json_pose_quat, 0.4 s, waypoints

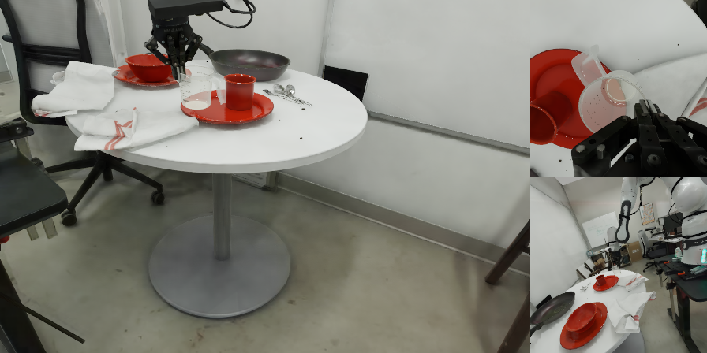R 505 -177 133, 12 -2 -99, -93 34 -12, 3. Camera -1 -801 357, 70 50 -52, 62 -78 7
{"arm": {"position": [0.505, -0.177, 0.133], "rotation": [0.043, -0.575, 0.816, -0.041], "gripper": 0.003}}

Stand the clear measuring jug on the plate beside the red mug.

{"arm": {"position": [0.588, -0.145, 0.117], "rotation": [0.028, -0.569, 0.821, -0.043], "gripper": 0.000}}
